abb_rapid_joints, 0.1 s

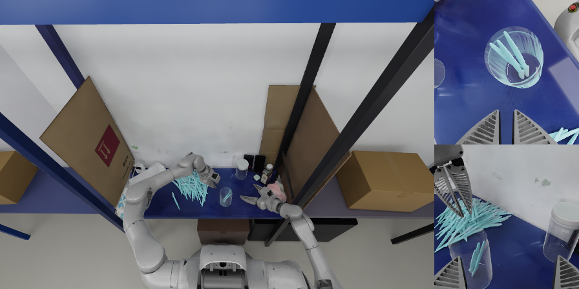R joints -75 -43 16 -134 31 -46 31, 482 -167 216, 63 57 -53, 67 -74 0, 107. L joints -28 41 91 -91 -7 16 -64, 554 43 163, 7 -31 -95, -85 48 -21, 15. Camera -74 7 1358, 63 2 -77, 2 -100 -1
T_ROB_R: MoveAbsJ [-75.5,-42.8,16.3,-134.4,31.4,-46.0,31.0], vmax, fine, tool0;
T_ROB_R: g_MoveTo 106.8;
T_ROB_L: MoveAbsJ [-27.9,40.7,91.2,-90.8,-7.1,15.6,-63.7], vmax, fine, tool0;
T_ROB_L: g_MoveTo 14.6;

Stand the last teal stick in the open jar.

T_ROB_R: g_MoveTo 108.3;
T_ROB_L: MoveAbsJ [-30.9,40.4,95.7,-91.0,-1.0,10.5,-62.2], vmax, fine, tool0;
T_ROB_L: g_MoveTo 14.9;
